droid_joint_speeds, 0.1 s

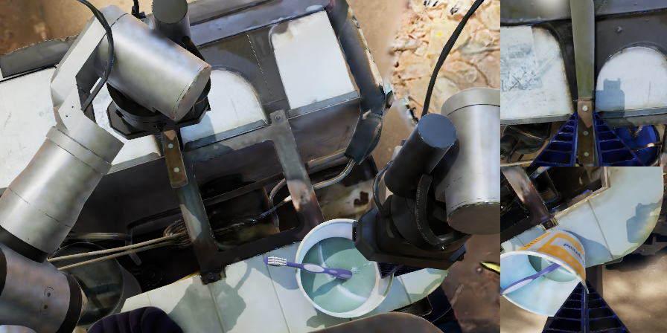R joints -51 -73 38 -134 -96 89 0, 211 -168 91, -12 19 -97, -35 -93 -14, 3. L joints -78 23 -46 -61 57 94 42, 477 49 38, 13 0 -99, -1 -100 0, 20. Camera 138 22 1011, 25 -7 -96, -26 -97 0

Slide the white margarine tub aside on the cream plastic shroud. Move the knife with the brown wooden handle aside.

[0.01, 0.03, 0.04, 0.02, 0.03, 0.00, -0.02, 1.00, -0.06, 0.06, -0.14, -0.01, 0.11, -0.06, -0.04, 1.00]
